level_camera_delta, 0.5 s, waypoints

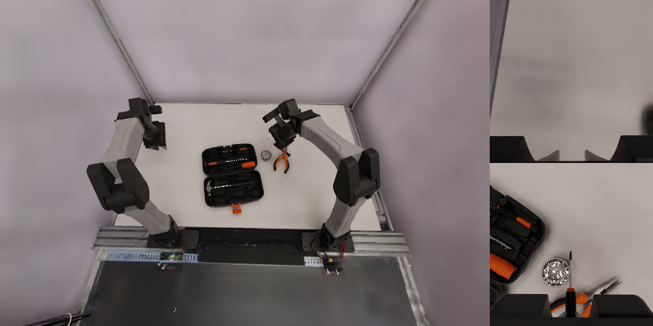R 152 730 496, -28 89 35, 76 -1 65, 9. L -362 715 478, -5 92 39, 99 0 12, 30. Camera 843, 0 87 49, 100 0 0

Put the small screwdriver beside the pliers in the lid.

R390500490499402515491 L500500500500499500499
